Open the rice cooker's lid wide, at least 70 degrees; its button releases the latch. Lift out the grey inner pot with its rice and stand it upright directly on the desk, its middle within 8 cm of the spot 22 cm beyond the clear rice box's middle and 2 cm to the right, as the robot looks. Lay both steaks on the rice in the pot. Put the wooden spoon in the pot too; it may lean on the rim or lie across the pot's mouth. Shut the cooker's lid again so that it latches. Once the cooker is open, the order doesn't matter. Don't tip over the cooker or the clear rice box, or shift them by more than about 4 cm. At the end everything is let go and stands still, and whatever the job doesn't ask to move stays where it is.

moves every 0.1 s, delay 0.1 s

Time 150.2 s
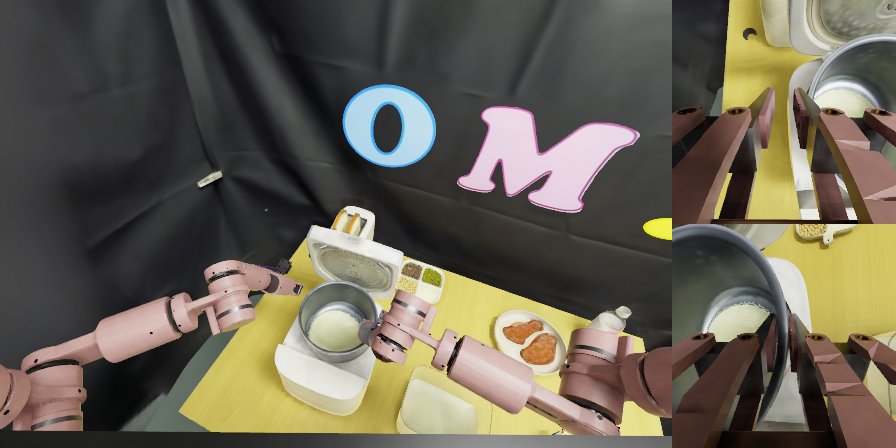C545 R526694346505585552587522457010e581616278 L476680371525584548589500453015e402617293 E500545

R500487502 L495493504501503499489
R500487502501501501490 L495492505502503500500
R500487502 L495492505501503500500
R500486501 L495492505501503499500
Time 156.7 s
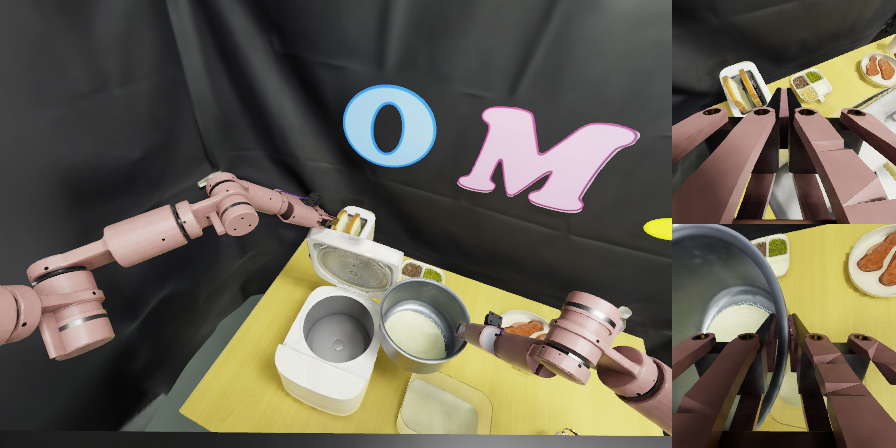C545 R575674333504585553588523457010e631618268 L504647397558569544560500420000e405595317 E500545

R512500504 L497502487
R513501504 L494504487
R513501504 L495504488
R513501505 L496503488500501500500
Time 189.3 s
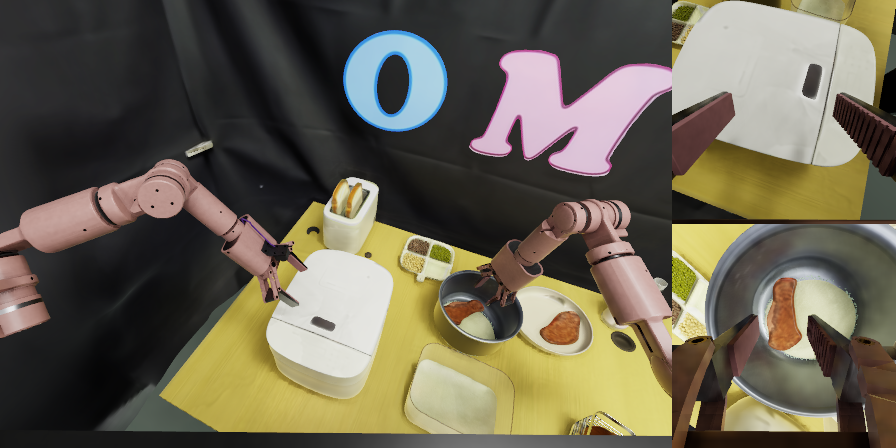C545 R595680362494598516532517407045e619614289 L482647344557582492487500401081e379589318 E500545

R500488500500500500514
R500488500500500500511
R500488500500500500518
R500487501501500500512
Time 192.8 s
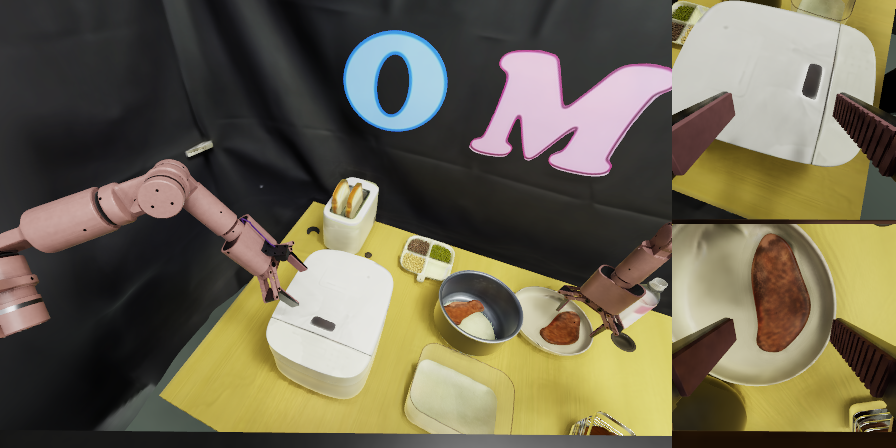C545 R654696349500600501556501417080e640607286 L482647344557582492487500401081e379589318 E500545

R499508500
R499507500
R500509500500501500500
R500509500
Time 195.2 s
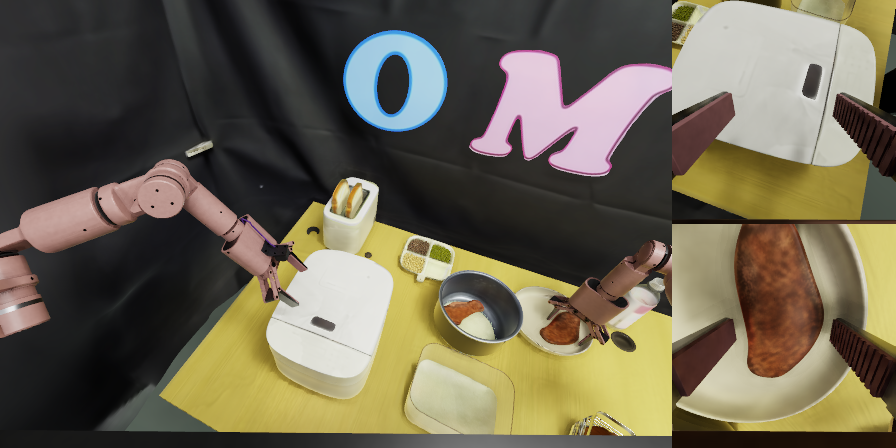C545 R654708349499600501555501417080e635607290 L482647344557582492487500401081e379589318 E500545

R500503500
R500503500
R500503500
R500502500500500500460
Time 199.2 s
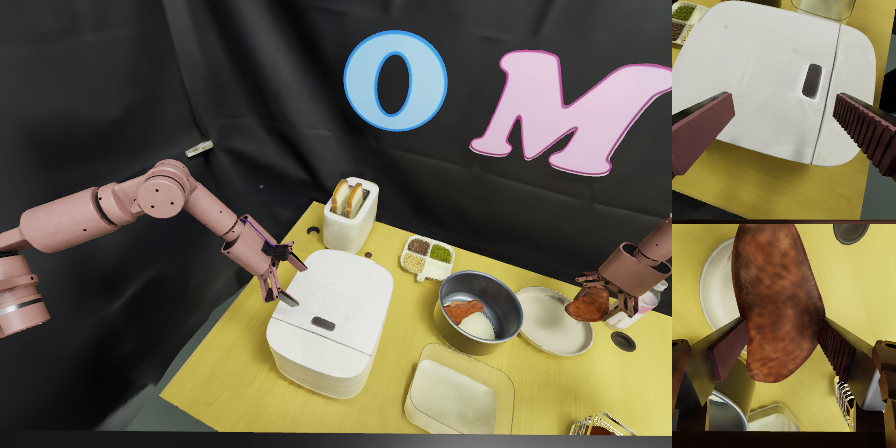C545 R654676349500600500556500417059e645603286 L482647344557582492487500401081e379589318 E500545

hold
hold
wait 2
R496501501e499501500
R485502504500500501490e496500504
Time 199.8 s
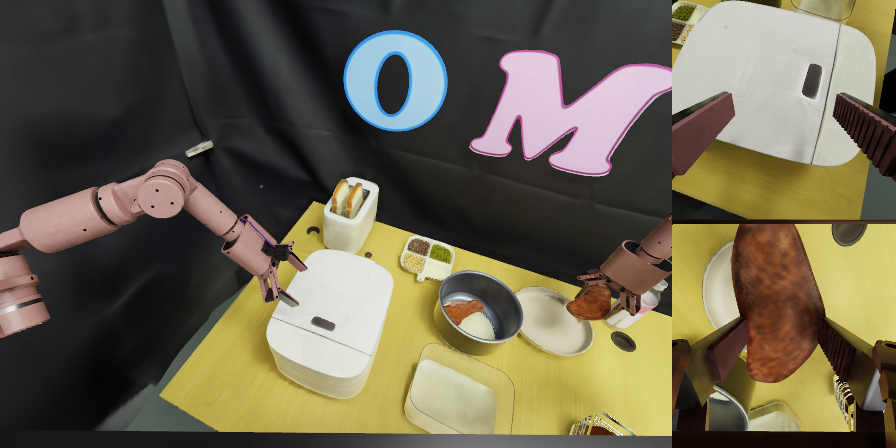C545 R654674349500600500556500417059e645603287 L482647344557582492487500401081e379589318 E500545

R471502507499500503490e493499509
R458502509498499504490e489497514
R448500510497499504490e487495517
R441498509496499504490e484493520
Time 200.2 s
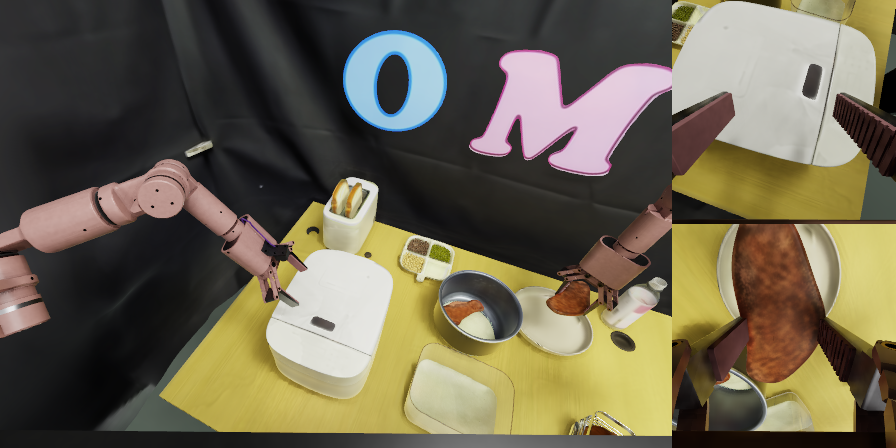C545 R640675352496600498556501417059e642602291 L482647344557582492487500401081e379589318 E500545

R439496507496498503490e483491521
R439494504496498501490e483489522
R443492501496498500490e482486522
R448489500496498498490e482484523
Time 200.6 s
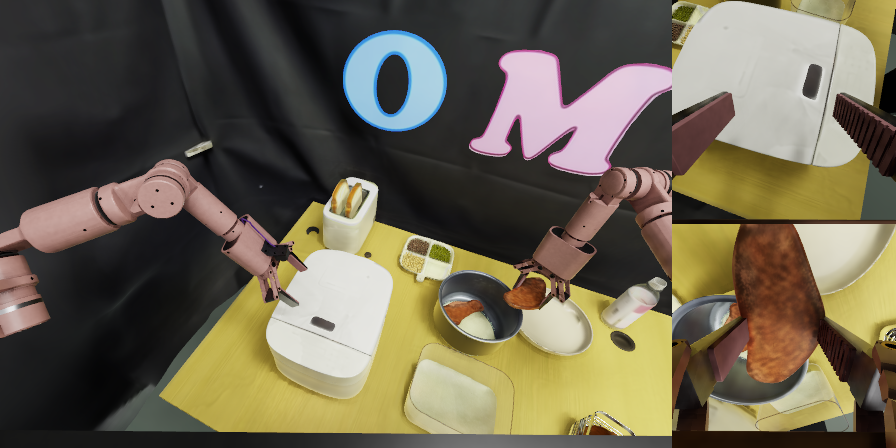C545 R614672355492599491557497418059e635597300 L482647344557582492487500401081e379589318 E500545

R455487498496499496490e482481523
R463486497498499495490e484480520
R472487497499500494490e486481517
R480488497499500493490e486481516
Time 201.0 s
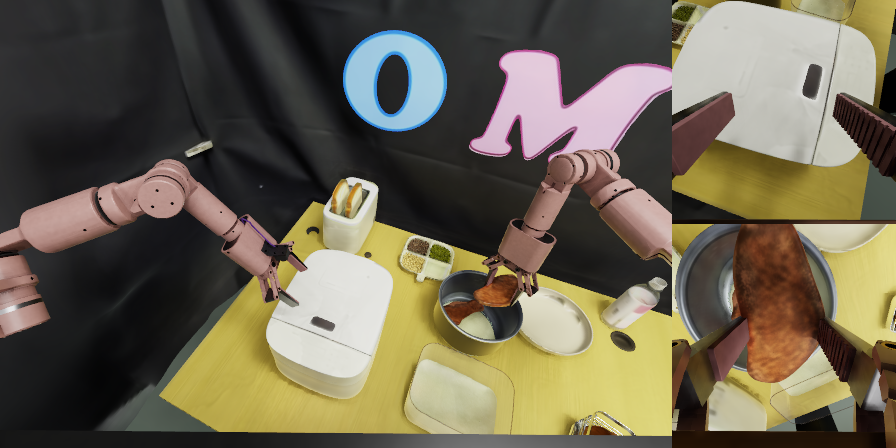C545 R596667353498599486556490418059e628589309 L482647344557582492487500401081e379589318 E500545

R487490499500500493490e488483513
R492491499500501494490e491485511
R495493500500501495490e494488508
R498496501e497494504
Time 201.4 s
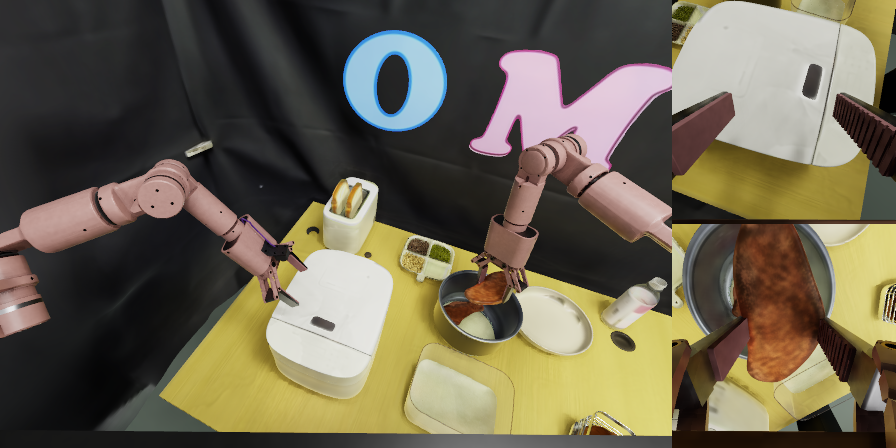C545 R591663352508599485554484417059e624582314 L482647344557582492487500401081e379589318 E500545

Re500499501
hold
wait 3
R500506499
R501512499
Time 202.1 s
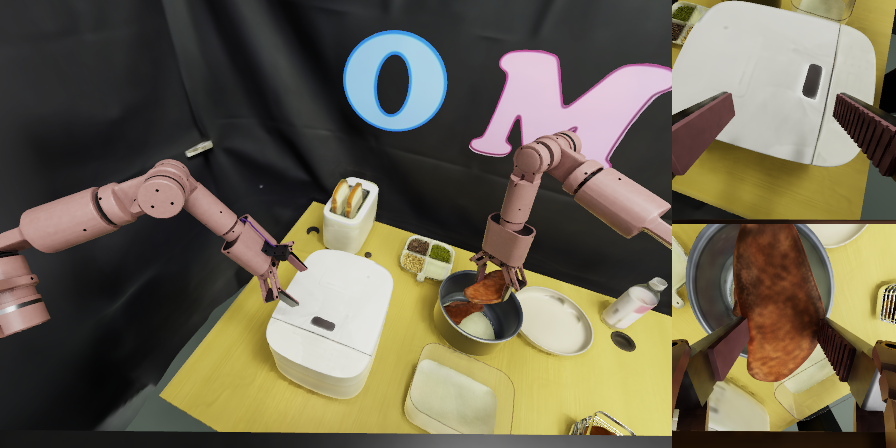C545 R590663353509599486554483417059e623581315 L482647344557582492487500401081e379589318 E500545

R501513499
R501514499
R501514499
R501514499
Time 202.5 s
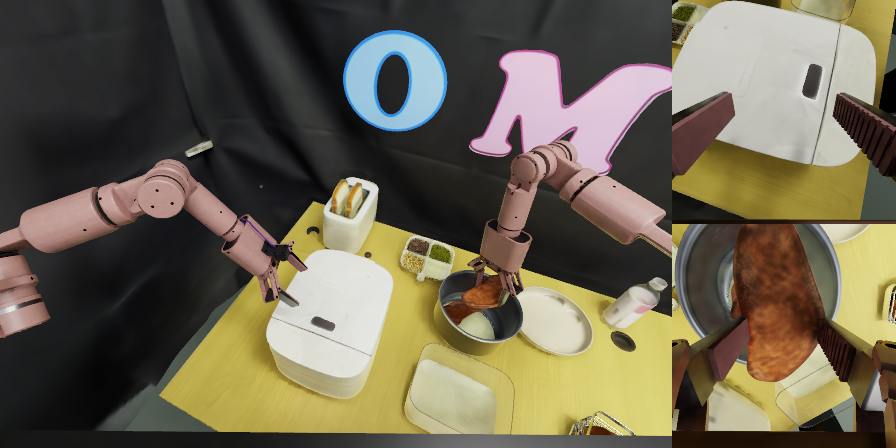C545 R590668352508599486553483417059e622583314 L482647344557582492487500401081e379589318 E500545

R501513499
R501513499
R500514499
R500514499
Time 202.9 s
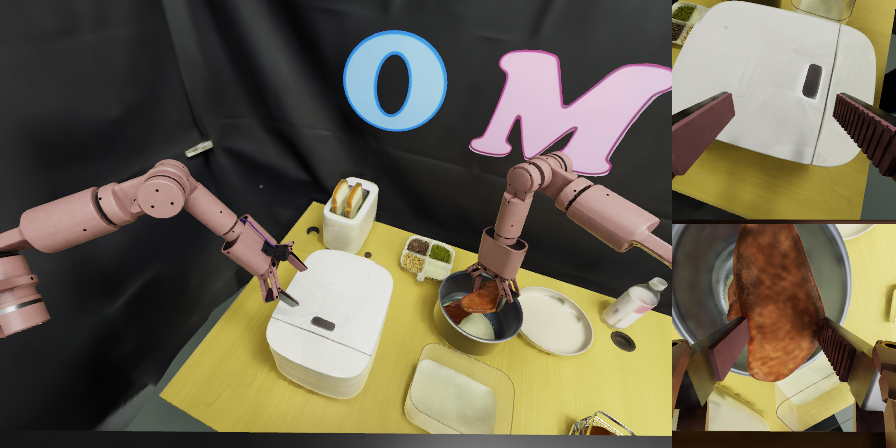C545 R590673352508599486553483417059e622585313 L482647344557582492487500401081e379589318 E500545

R501513498
R501513498
R501514498
R501514498
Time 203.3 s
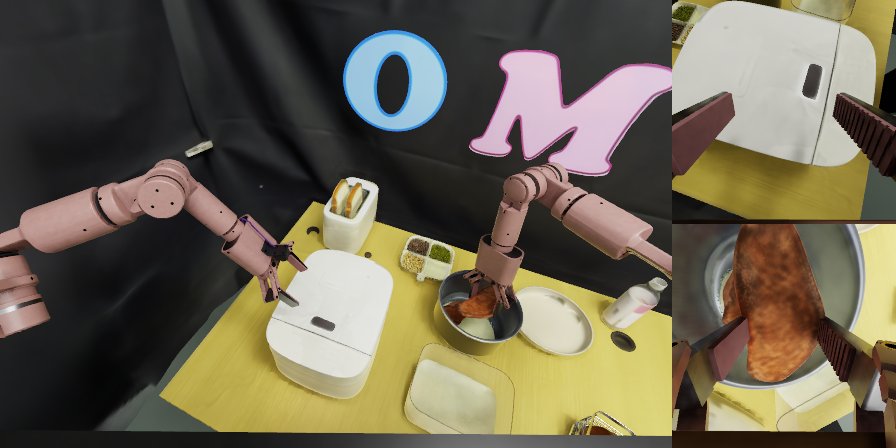C545 R590679352508599486553483417059e621587312 L482647344557582492487500401081e379589318 E500545

R502513497
R502513497
R501514498
R501513498
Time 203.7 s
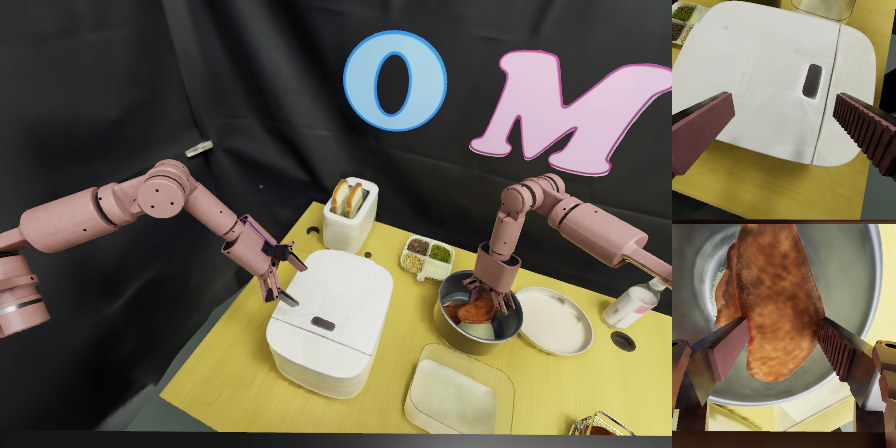C545 R591685351508599486553483417059e620590311 L482647344557582492487500401081e379589318 E500545

R501513497
R501514497
R501513498
R502513498
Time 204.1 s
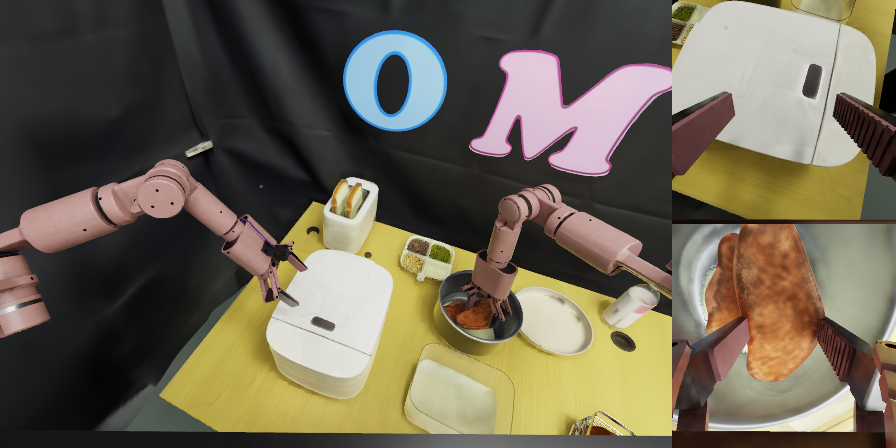C545 R592690350508599486553483417059e619592310 L482647344557582492487500401081e379589318 E500545

R501513497
R501513497
R501513498
R501513498
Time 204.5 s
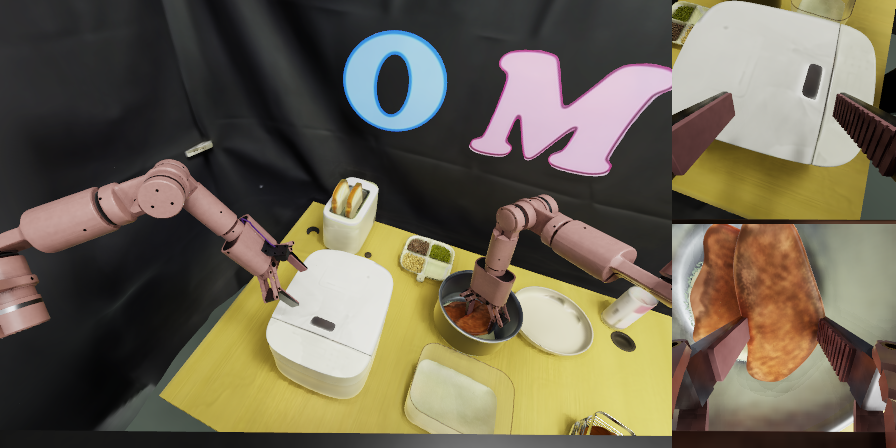C545 R592696349509599485553483417059e617593309 L482647344557582492487500401081e379589318 E500545

R501511498
R501509498
R501509498
R501509498
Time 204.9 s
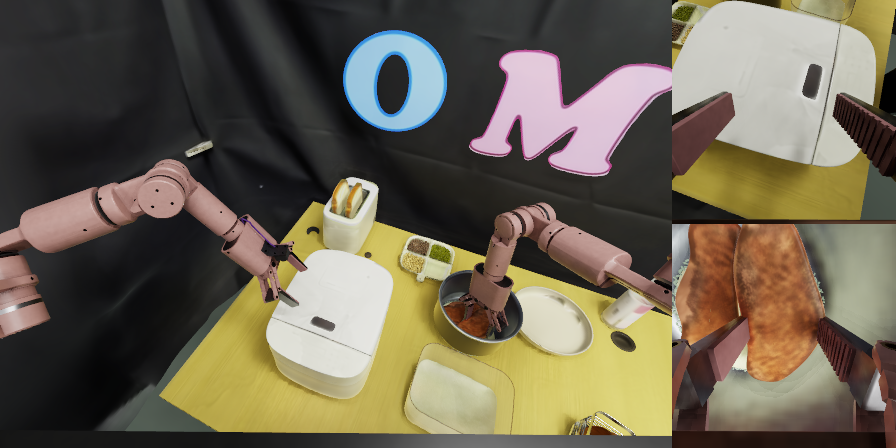C545 R593700348509599485553483417059e616595308 L482647344557582492487500401081e379589318 E500545

R500505499500500500514
R500502500500500500512
R500501500500500500510
hold
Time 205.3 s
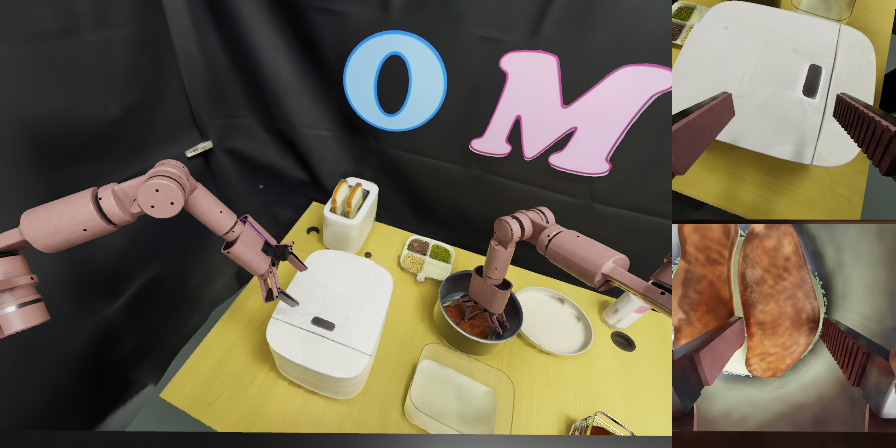C545 R593702348509599485553483417068e615595308 L482647344557582492487500401081e379589318 E500545

hold
hold
hold
R500495501
R499490502
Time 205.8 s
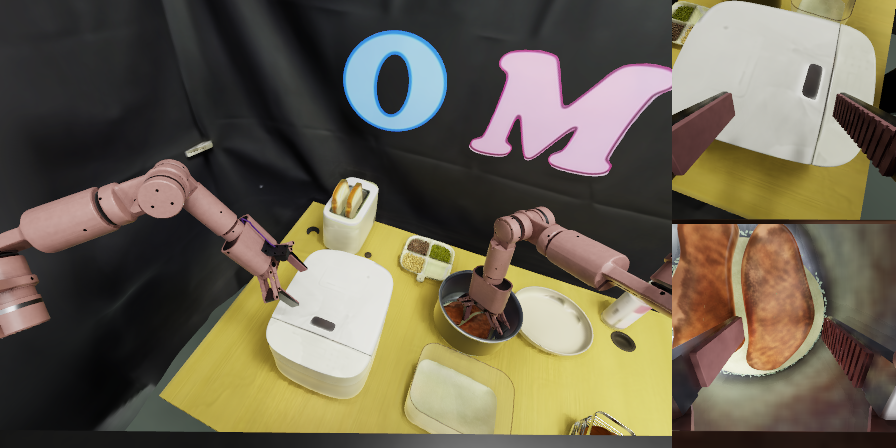C545 R593702348509599485554483417069e615595308 L482647344557582492487500401081e379589318 E500545

R499488502
R499488502
R499488503
R499488503
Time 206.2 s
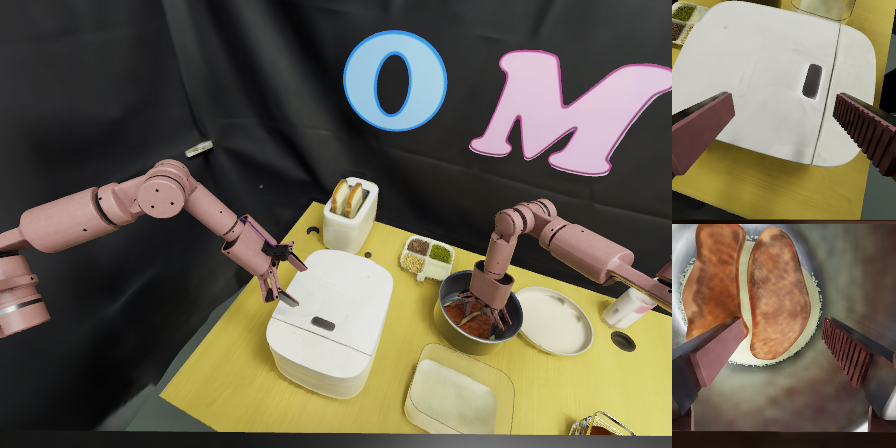C545 R592697349509599485554483417069e617594309 L482647344557582492487500401081e379589318 E500545

R499488502
R499488502
R499488502
R499487502
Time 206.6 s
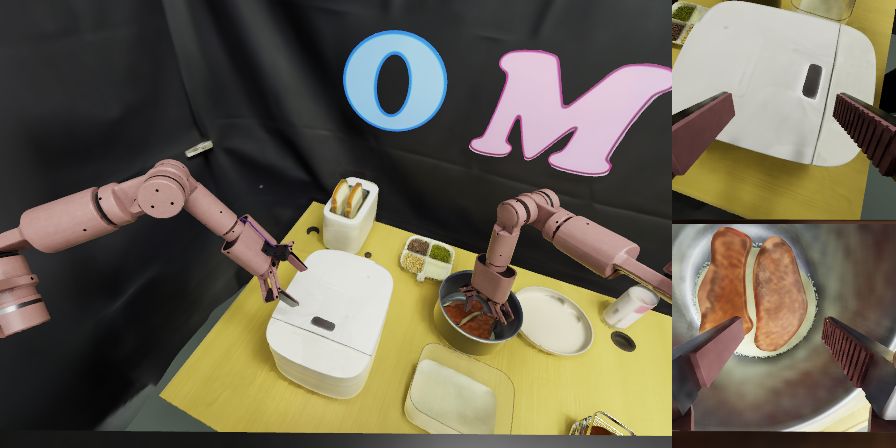C545 R592691349509599485554483417069e618592310 L482647344557582492487500401081e379589318 E500545

R499487503
R499488503
R498488502
R498488502
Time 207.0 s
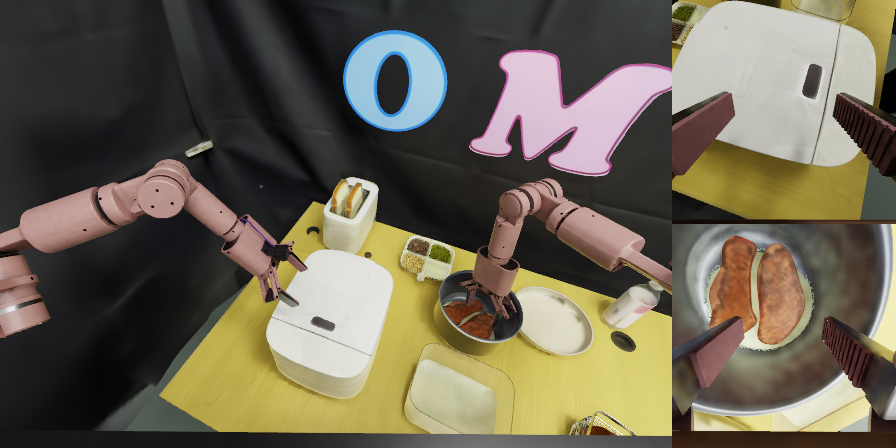C545 R591686350509599485554483417069e619590311 L482647344557582492487500401081e379589318 E500545

R499488502
R499488503
R499488502
R499488501
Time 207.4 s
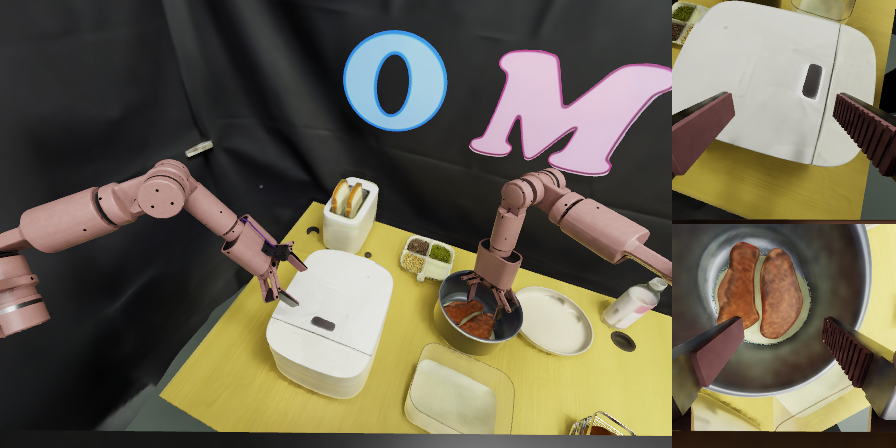C545 R591680351509599485554483417069e620588312 L482647344557582492487500401081e379589318 E500545

R500488501501500500494
R500487501501500500495
R500488501500500500491
R500488501500500500494
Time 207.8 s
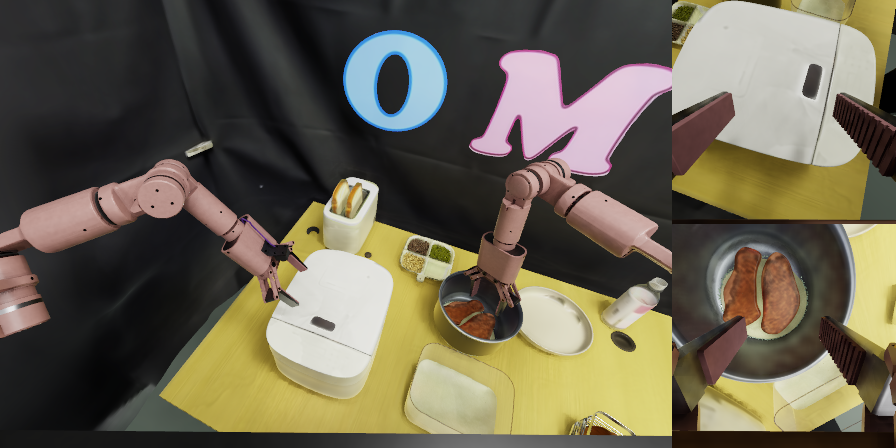C545 R591675351509599486554483417064e622586312 L482647344557582492487500401081e379589318 E500545

R500487500500500500492
R500488500500500500495
R500493501
hold
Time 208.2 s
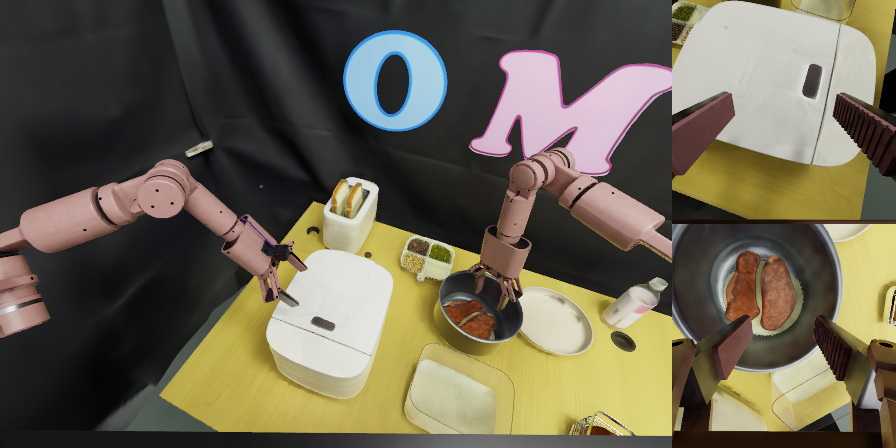C545 R591670351509599486554483418056e623584313 L482647344557582492487500401081e379589318 E500545

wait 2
B500500494
B500500489
B500500484
B500500481
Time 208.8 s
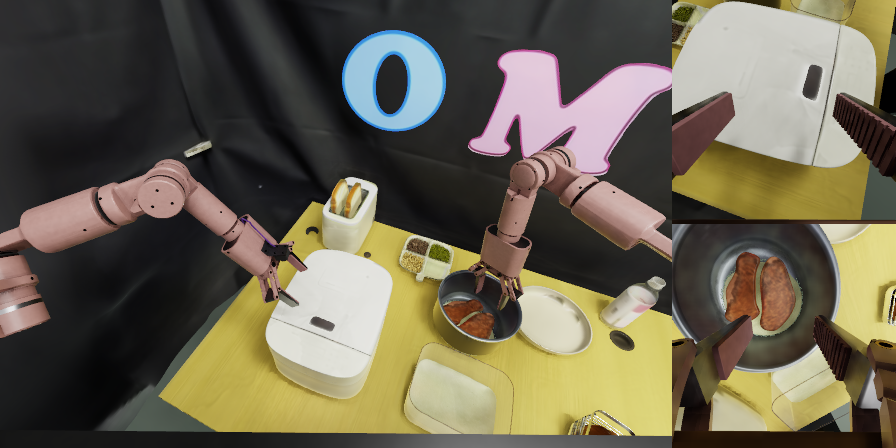C545 R591669351509599486554483417056e624584313 L482647344557582492487500401081e380589318 E500545

B500500480
B500500480
B500500479
B500500480
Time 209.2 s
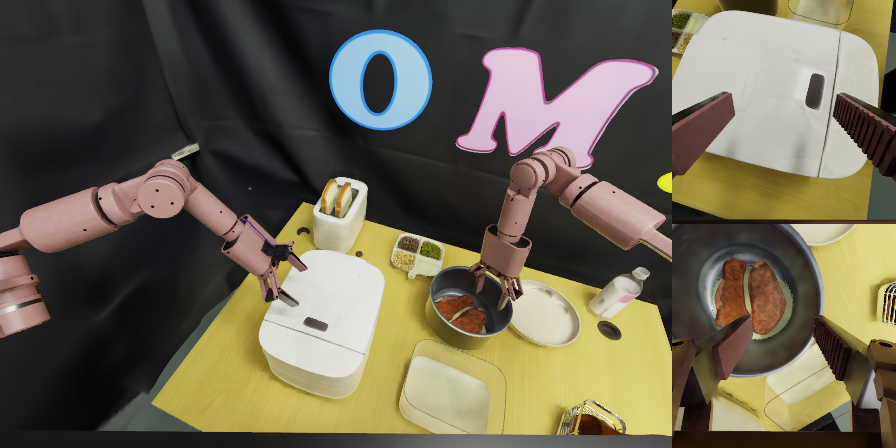C545 R591669351509599486554483417056e624584313 L482647344557582492486500401081e380589318 E500545

B500500480
B500500479
B500500479
B500500479
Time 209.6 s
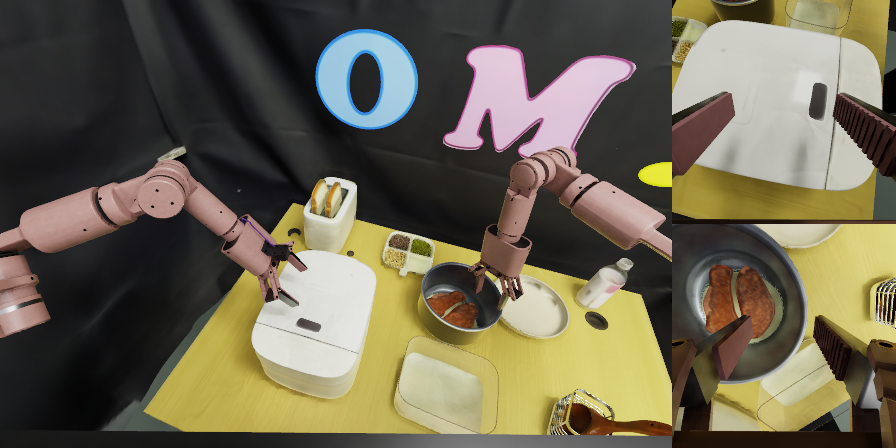C546 R594669351509599486554483417056e626584313 L485647344557582492487500401081e383589318 E500545

B500500480
B500500480
B500500480
B500500480
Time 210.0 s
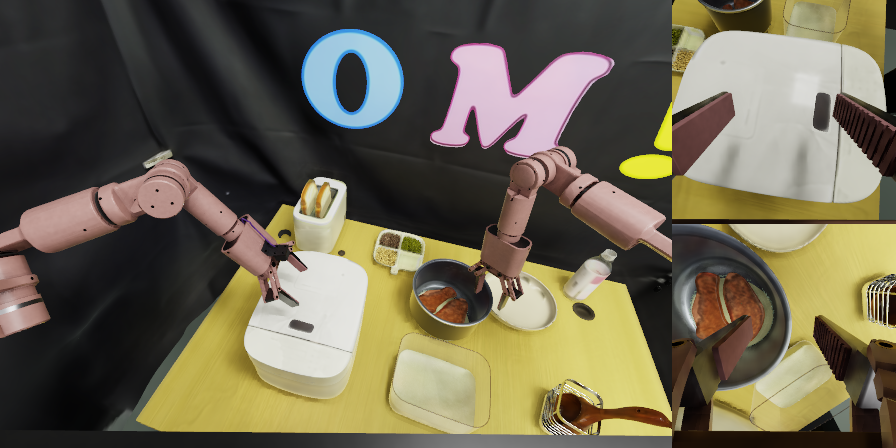C546 R594669351509599486554483417056e626584313 L485647344557582492487500401081e383589318 E500545

B500500480
B500500479
B500500480
B500500480
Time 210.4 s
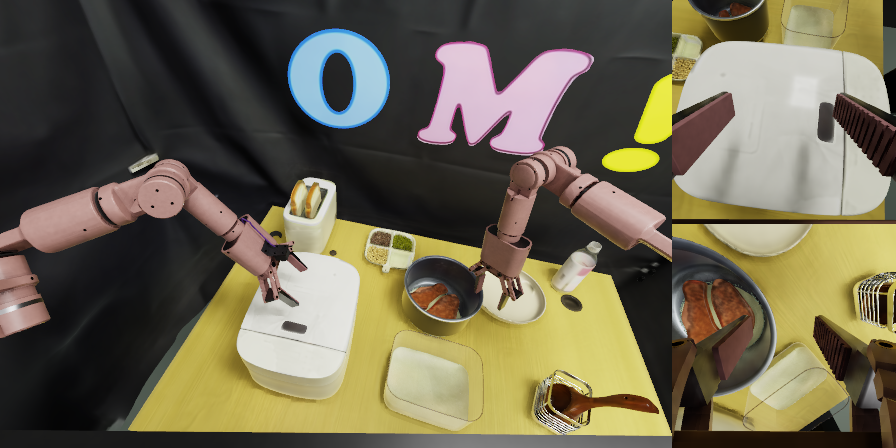C546 R594669351509599486554483417056e626584313 L485647344557582492487500401081e383589318 E500545

B500500480
B500500480
B500500479
B500500479
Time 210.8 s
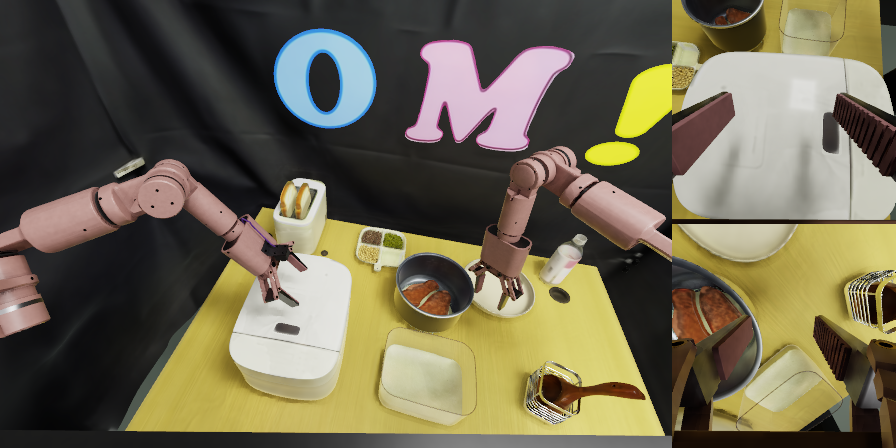C546 R594669351509599486554483417056e626584313 L485647344557582492487500401081e383589318 E500545

B500500479
B500500480
B500500480
B500500485
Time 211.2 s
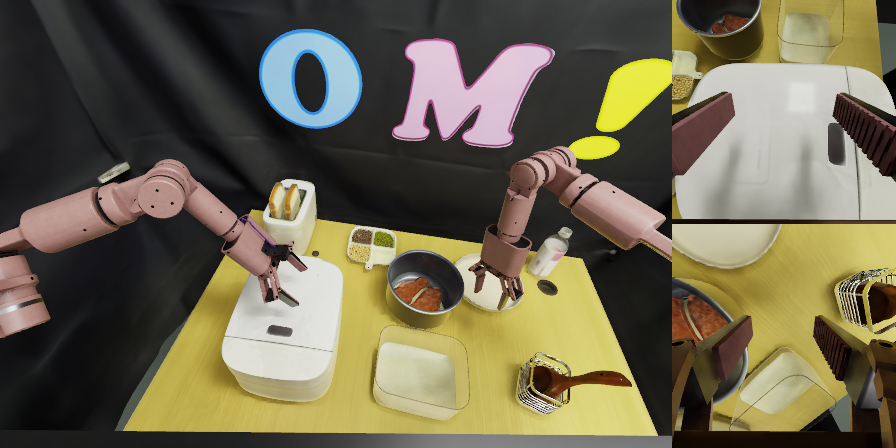C546 R592670350509599486554483417056e624584312 L482648344557582492487500401081e380589318 E500545

B500500491
hold
hold
hold
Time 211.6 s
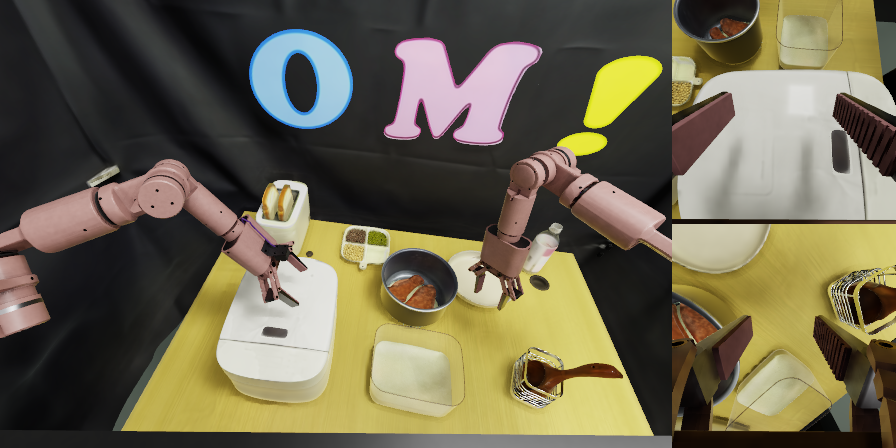C546 R591670351509599486554483418056e624584313 L482648344557582492487500401081e380589317 E500545

hold
hold
R504499496500494500500
R508497492500489501500
R509496491500488501500
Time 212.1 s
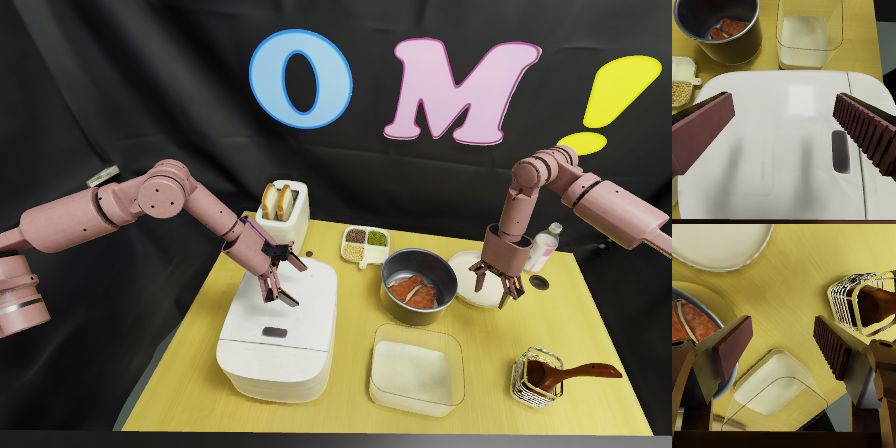C546 R591668350509599487559484421056e625584312 L482648344557582492487500401081e380589317 E500545

R509497490500488501500
R510497490500487501500
R510497491500488501500
R509496491500488501500
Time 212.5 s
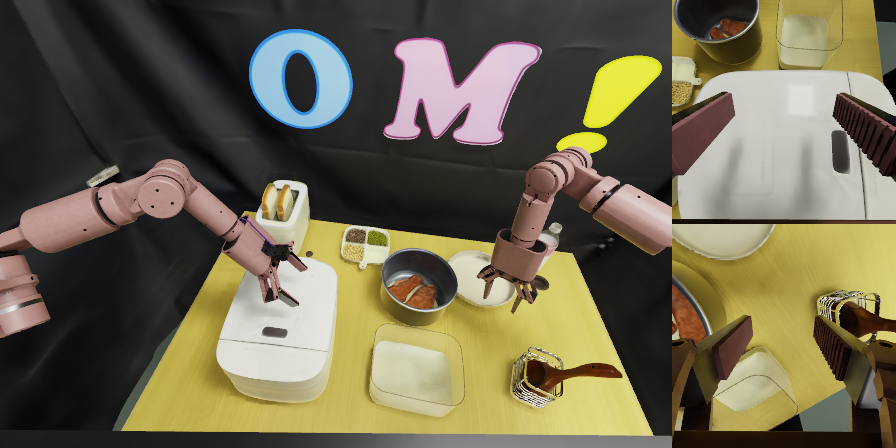C546 R595667346510599489573485433056e632583310 L482648344557582492487500401081e380589317 E500545

R510496490500487501500
R510497491500488501500
R509497491500488501500
R509496491500488501500
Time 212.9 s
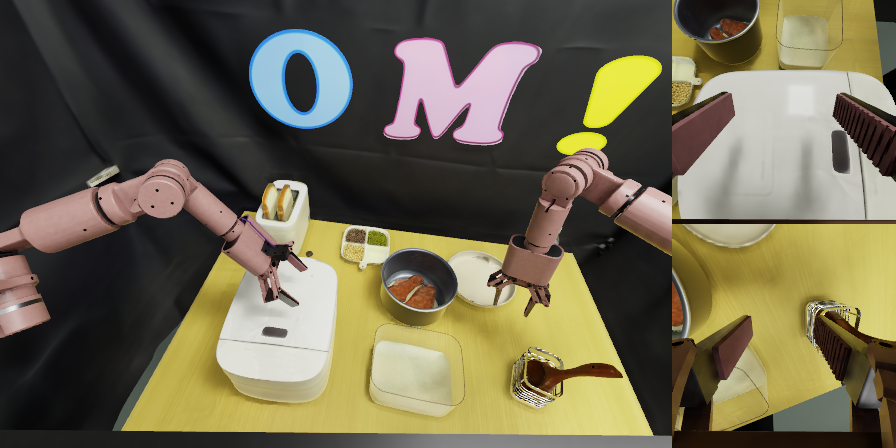C546 R599665342510599491585487449056e639581307 L482648344557582492487500401081e380589317 E500545

R510496490500488501500
R510497491500488501500
R510497491499487501500
R509497490499487501500
